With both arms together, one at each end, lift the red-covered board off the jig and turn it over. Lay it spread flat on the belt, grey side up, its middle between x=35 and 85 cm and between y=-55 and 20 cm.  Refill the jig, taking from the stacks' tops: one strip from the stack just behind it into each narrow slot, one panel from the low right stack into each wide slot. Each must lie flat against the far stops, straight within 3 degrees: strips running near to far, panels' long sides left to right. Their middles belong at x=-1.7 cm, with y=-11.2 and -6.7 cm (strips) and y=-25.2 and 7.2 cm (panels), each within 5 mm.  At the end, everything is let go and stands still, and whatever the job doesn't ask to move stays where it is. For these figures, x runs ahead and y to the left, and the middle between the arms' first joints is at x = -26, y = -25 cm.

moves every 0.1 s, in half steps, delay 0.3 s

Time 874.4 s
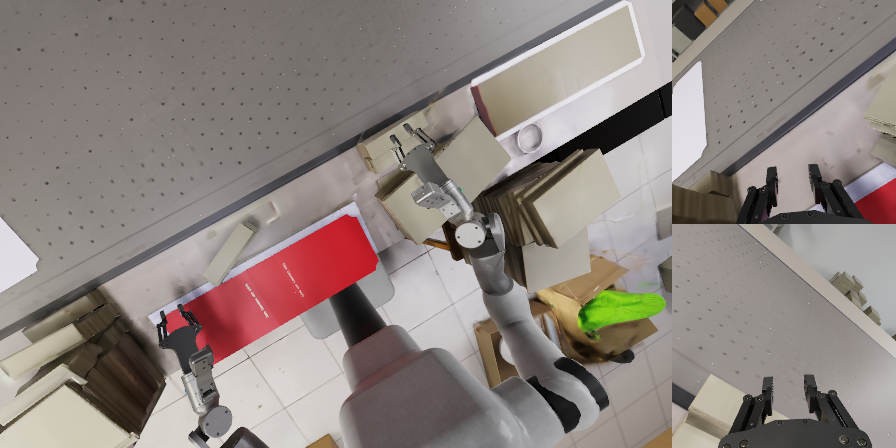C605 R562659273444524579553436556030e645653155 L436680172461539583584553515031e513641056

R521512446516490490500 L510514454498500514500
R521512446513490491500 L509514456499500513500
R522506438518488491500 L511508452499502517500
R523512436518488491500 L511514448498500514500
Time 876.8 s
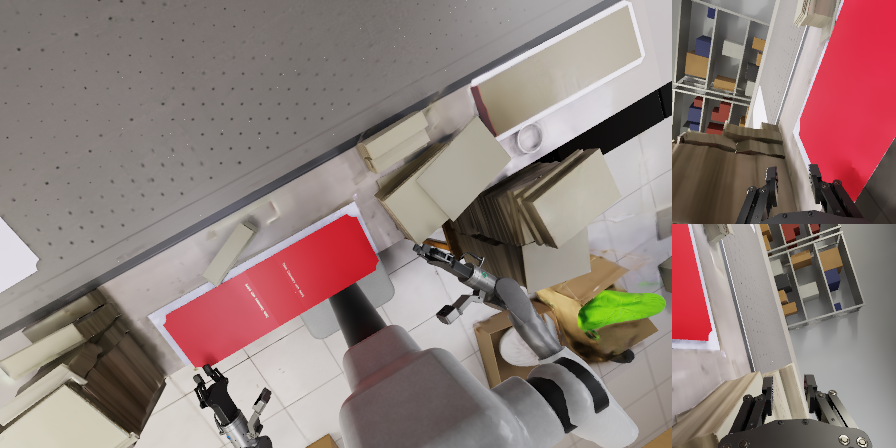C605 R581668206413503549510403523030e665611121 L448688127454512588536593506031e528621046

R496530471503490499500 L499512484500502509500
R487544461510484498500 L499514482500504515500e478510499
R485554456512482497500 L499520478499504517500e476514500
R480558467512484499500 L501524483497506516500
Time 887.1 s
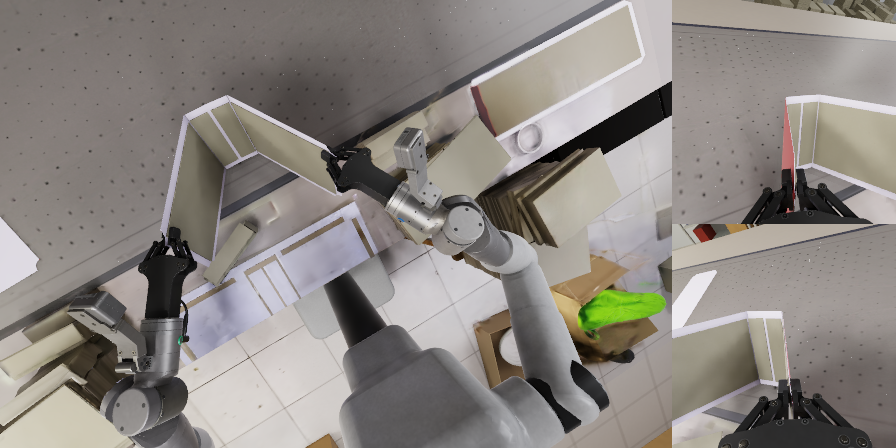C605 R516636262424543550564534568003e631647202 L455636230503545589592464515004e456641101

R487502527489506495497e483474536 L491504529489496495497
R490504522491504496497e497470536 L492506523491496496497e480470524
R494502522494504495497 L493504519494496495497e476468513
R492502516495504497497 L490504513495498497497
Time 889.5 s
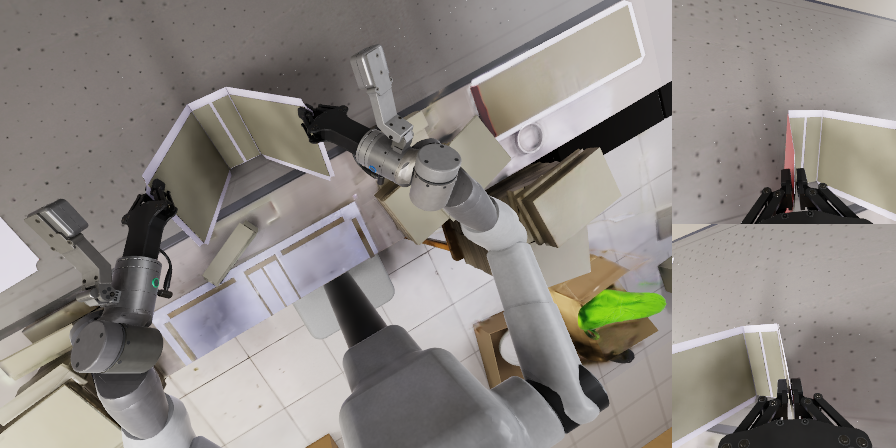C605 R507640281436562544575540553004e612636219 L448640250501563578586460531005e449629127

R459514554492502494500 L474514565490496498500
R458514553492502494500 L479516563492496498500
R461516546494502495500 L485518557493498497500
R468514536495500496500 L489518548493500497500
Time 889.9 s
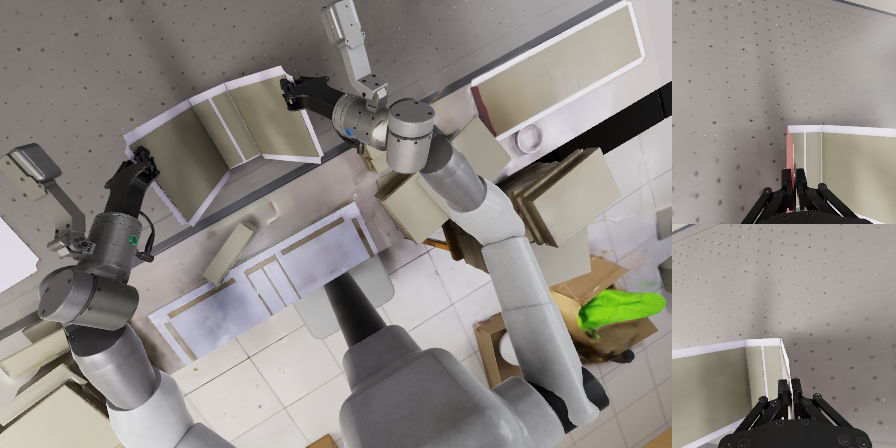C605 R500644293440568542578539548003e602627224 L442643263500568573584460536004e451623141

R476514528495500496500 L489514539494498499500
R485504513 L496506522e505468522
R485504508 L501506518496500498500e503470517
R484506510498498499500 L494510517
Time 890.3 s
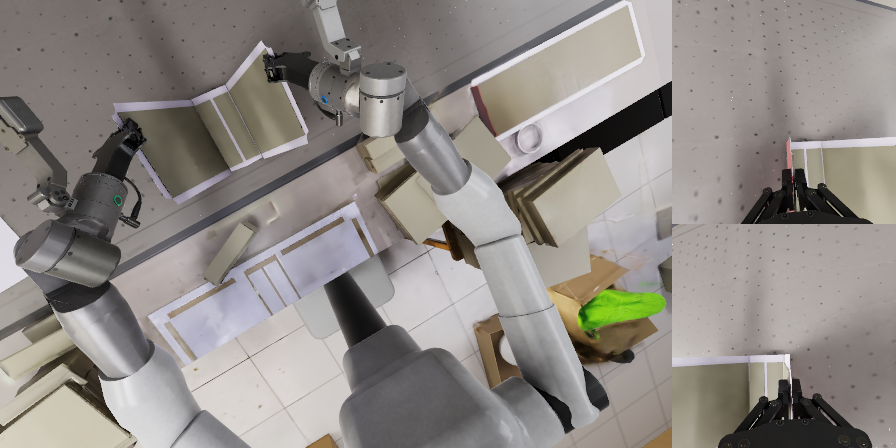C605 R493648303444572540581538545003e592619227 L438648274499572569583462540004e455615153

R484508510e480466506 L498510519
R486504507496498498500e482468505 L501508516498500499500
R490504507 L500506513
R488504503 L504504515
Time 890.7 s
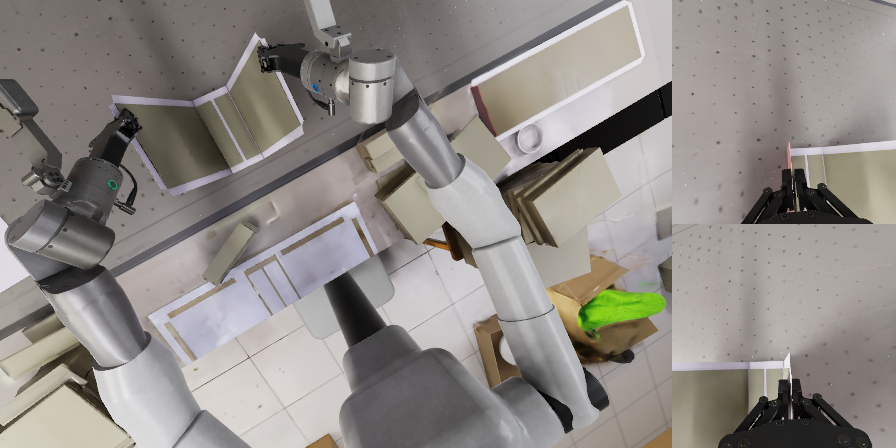C605 R491650306445573540582538544003e587614227 L436650277499573568583462542004e457610157

R488504503498500499500 L502504514498500499500
R489506504 L503504512e516472523
R489504499 L504502511
R493504497
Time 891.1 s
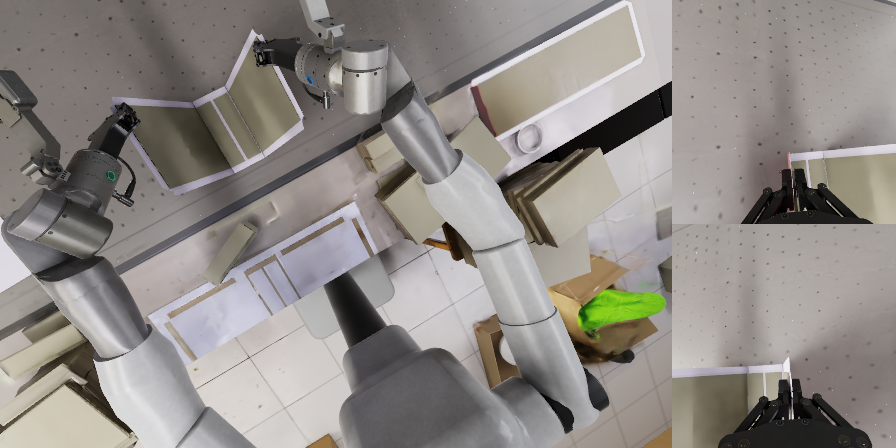C605 R490651309446574539582537543003e584609228 L435652280499574567582463543004e459607161

R494502493 L505498503
R494502493 L507496503
R494502493 L507498503
R494502493 L505498503
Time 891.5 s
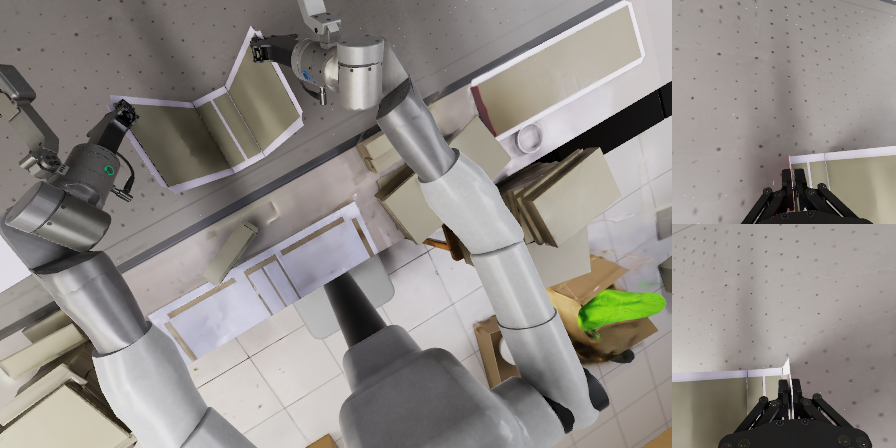C605 R489652310446575539583537543003e581607227 L434652281499575566582463543004e461604163

R494502493 L504498500
R496502494 L502500501
hold
hold
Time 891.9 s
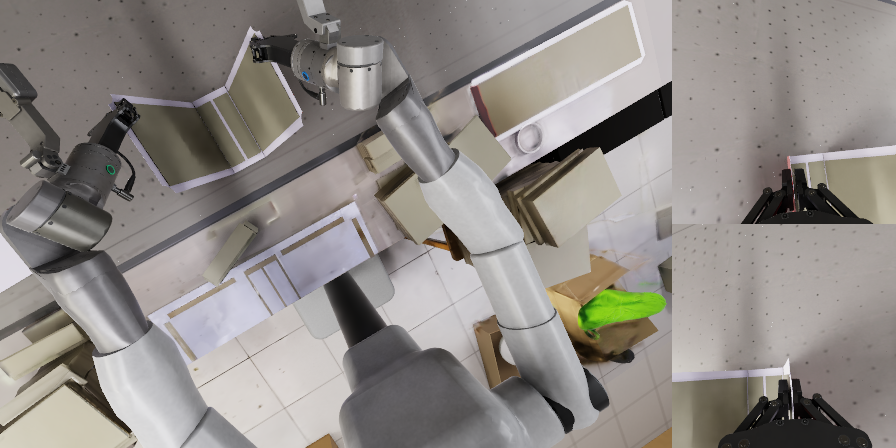C605 R489652310446575539582537543003e581607227 L435652281499575567582463543004e461604163

hold
hold
R507496470497500501540 L520496476499500497540
R516492441497500503540 L537492453500500496540
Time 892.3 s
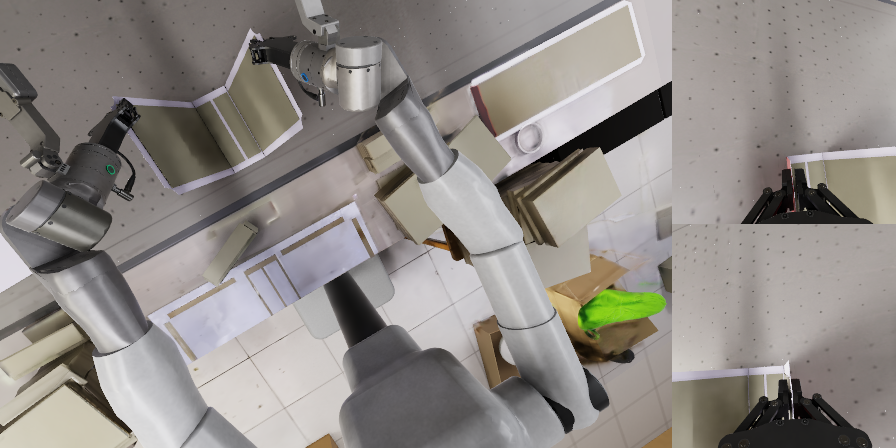C605 R488652309446575539582537543003e582608227 L435652281499575567582462543004e460605162

R520490434499500506529 L540494442503502495529
R512492459499500506510 L527498462503502497510
R527502471504506511500 L509506458510494498500
R550508473507514514500 L499514440515486496500
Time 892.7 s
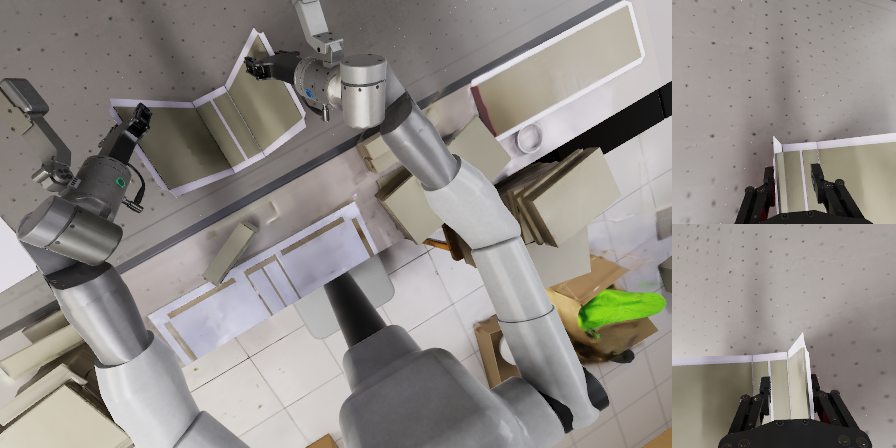C605 R490651301446575537582538542038e588615227 L440651275501575566581461543039e456611156

R557520467507514514500 L494526431512486497500
R560522479506520516500 L486530436515482496500
R568526492505526518500 L473532439519476493500
R554524498503518512500 L475530453511482494500
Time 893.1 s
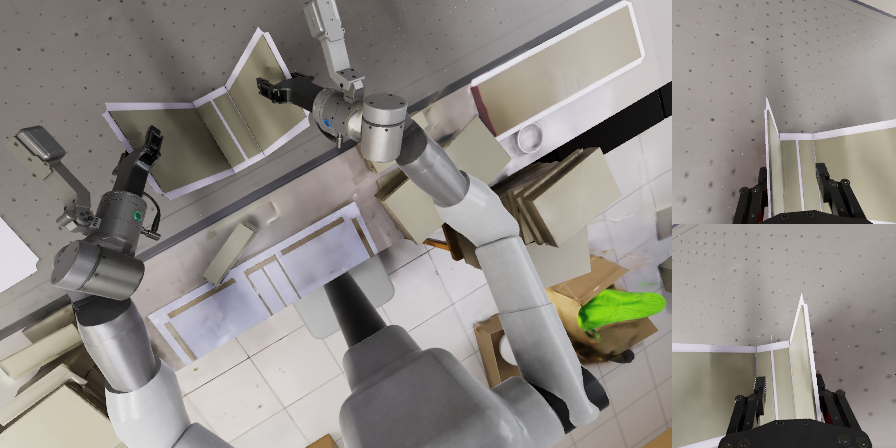C605 R497652294442570542581544539043e600628223 L442651265498569572578456544044e450620141

R548530507499518513500 L473534463507482490500
R553532518495524515500 L461538464509478486500
R551534515495520511500 L463540465505480489500
R545536517490518508500 L465544471500482485500
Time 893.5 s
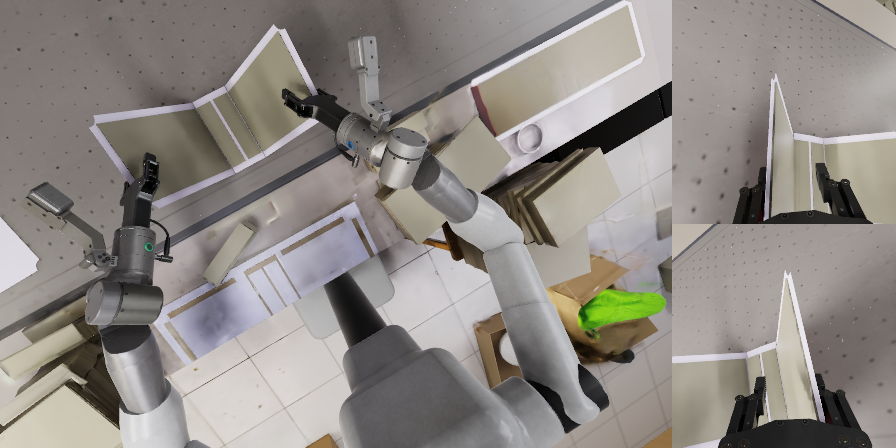C605 R507657292441562552580552529044e612638216 L437656256490561578569447550044e447628125

R547542522484522510500 L463548472499482479500
R544540523485520508500 L457548473497482483500
R540546519481514507500 L463550476496484480500
R541552521478514510500 L464558477494486475500
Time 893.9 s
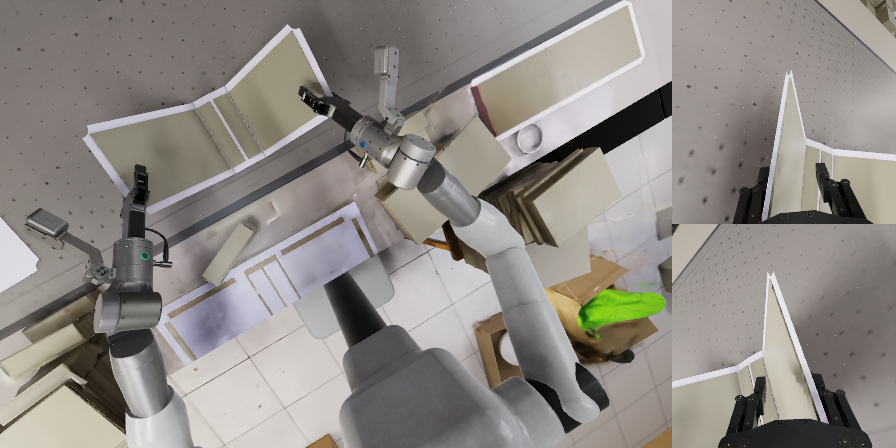C605 R516664294444561556578561513044e618643212 L431663250486560579555439557044e448631119

R538548522480512506500 L467556480492490479500
R535552519478510505500 L471558482490492478500
R532554517473510505500e484506497 L473560483490490473500
R526546514479510503500e481504498 L475550486490490478500e512514526
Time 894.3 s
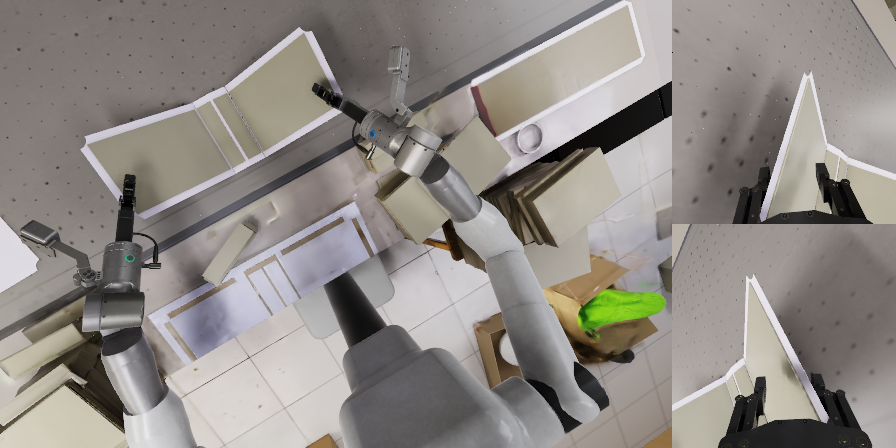C605 R524675297445565552575566496044e619645209 L423674245487565575540434564044e449632118

R520538509480508504500 L482544487491494482500e514512526
R519534507480504504500 L487538490491496481500
R516528508483504503500 L488536488492496483500
R514522509488504503500 L487526490495496487500
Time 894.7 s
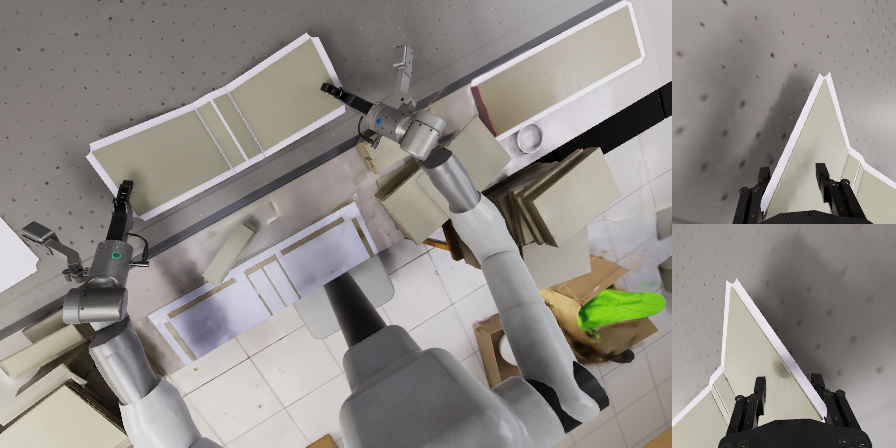C605 R529686299446572544572566480044e617646209 L419685242495572569525434570044e450634122

R508514506490502502500 L493520492496496489500
R512500508 L490506493
R514490509 L489496490
R515490509 L487494490e505508498
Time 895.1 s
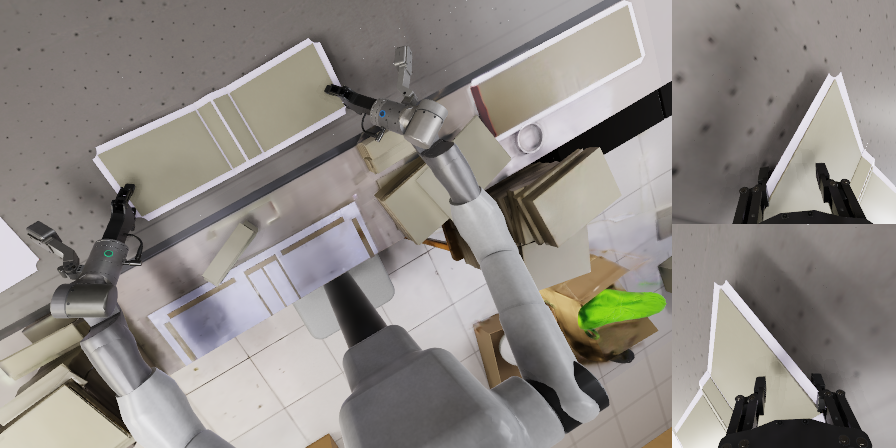C605 R532693299445576536571565471044e616645210 L417692239502575566517435574044e452634125

R516492508 L486496487e507510499
R517492506 L493498490
R517492506 L492500490
R513494506 L493500490
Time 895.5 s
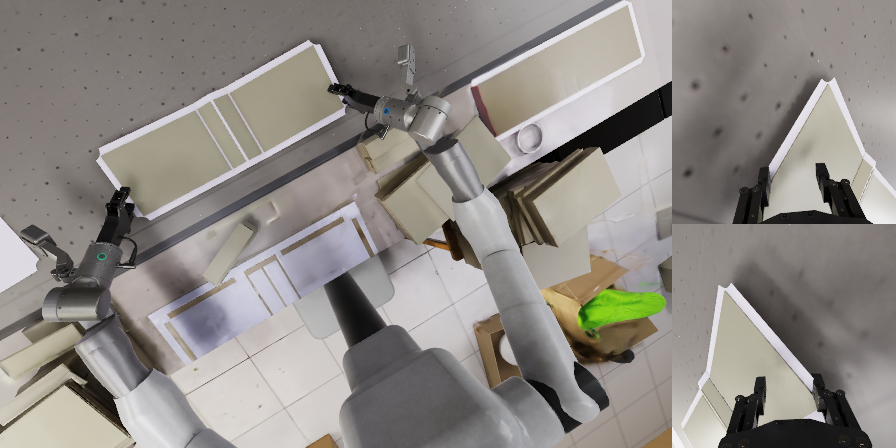C605 R534692300445576535570564470044e616644210 L415691238502576565516435575044e452634126

R508496506 L494502493
R504496506 L497502497
R504496506 L497502497
R504496506 L497502497
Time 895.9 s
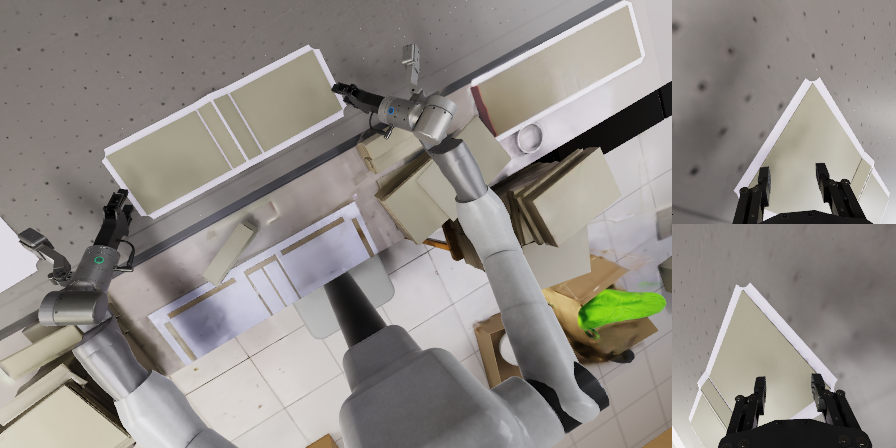C605 R536692300445576535570564470044e618644210 L414691237502575566515435574044e452635125

R505496504 L497502497
R503496503
hold
hold
hold
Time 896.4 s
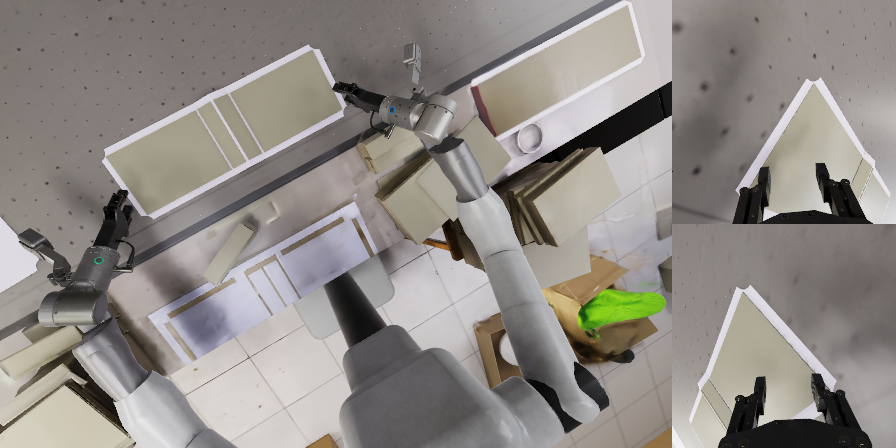C605 R537691300445576535570564470044e618644210 L414691236502576565515435574044e452635125

hold
R513474495503498499481 L515488500498504504460
R528448493503496497481 L532476502499506506460
R536436493505496498488 L541468506500508509469
R522460495 L526482501499506506489
R529468494508492497500 L528494511500510509500
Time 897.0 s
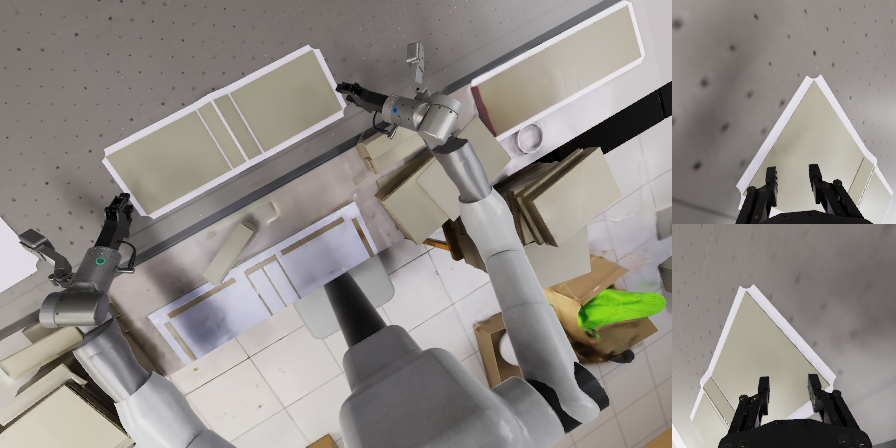C605 R539688300445576535571564471032e620644210 L416690236502576565517436575021e452635124

R541462488512484492500 L537506515498514514500e514516509
R552454493515484492500 L549506523499518517500e516518512
R556460489518484491500 L556504526499520517500
R561468487521484488500 L558504527498522519500
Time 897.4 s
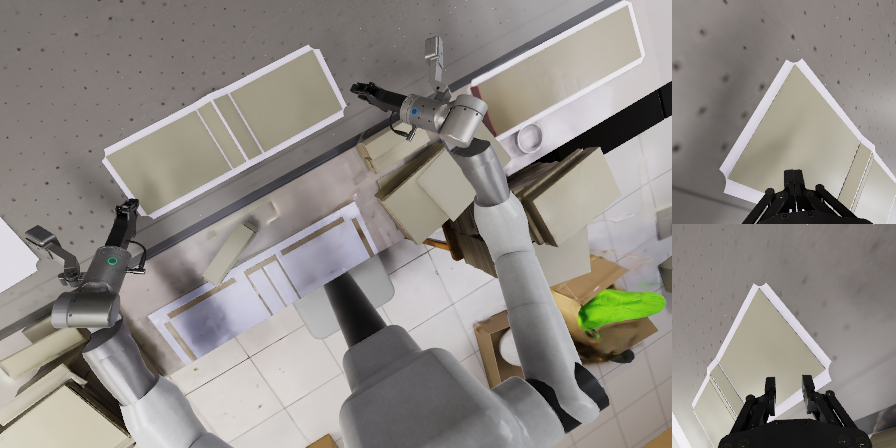C605 R545678298445575536574564478025e627643209 L421687237500577564526438574000e452636122

R547480489518488491500 L549504523500518515500
R551486486521486488500 L550502525499520517500
R562486480526482486500 L558504527498524523500
R544494485516490490500 L548500525500516513500
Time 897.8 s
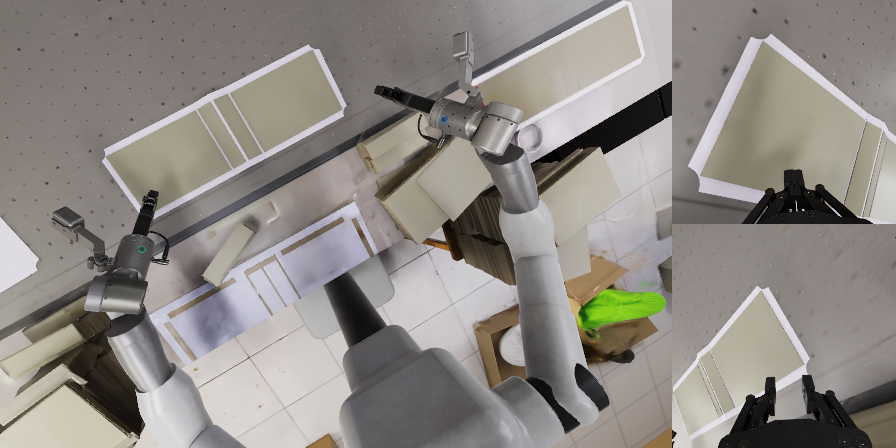C605 R556670297446574540579561495025e638639207 L431688241498578563543444571000e455638124

R542500482517492488500 L547502522500516513500
R554496479526488486500 L554502527499522522500
R567500474530486483500 L574502535498528523500
R565506469531488481500 L572502536497528525500
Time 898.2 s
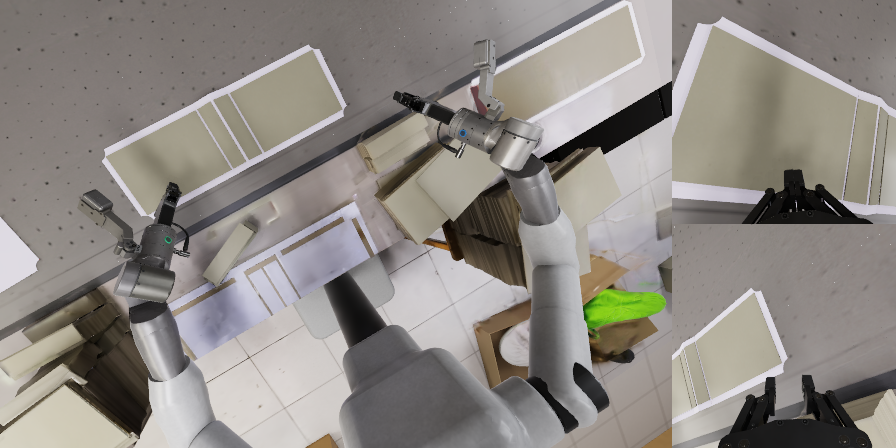C605 R566666294447572546583554511025e649636201 L440689245496578562559452565000e456639127

R564508468531490481500 L572502536497526525500
R563510465529490480500 L574500536500526524500e523508535
R562510462529492480500 L571504533499528526500e526508534
R560510462529492480500 L573506534497528525500
